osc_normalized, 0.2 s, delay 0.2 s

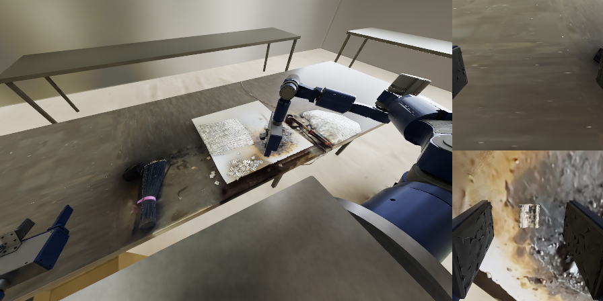R 445 -410 49, 0 0 -100, 78 -62 0, 46. L 450 398 135, 93 0 -36, -1 -100 -1, 86. Base. Head -25 50. Camera 114 -28 594, 58 -28 -76, -42 -91 0

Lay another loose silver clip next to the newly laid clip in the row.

[0.003, -0.003, -0.016, 0.002, 0.001, -0.006, 0.38, 0.000, 0.000, 0.000, 0.000, 0.000, 0.000, -1.00, 0.000, 0.000, 0.000, 0.000, 0.000]
